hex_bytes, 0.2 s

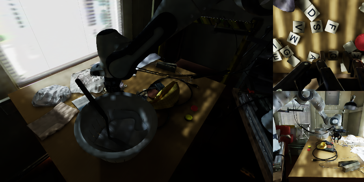R -107 505 522, 0 100 0, 71 0 -70, 37. Camera 520, 0 65 76, 100 0 0

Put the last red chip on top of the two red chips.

84988876A8047EA9448B6
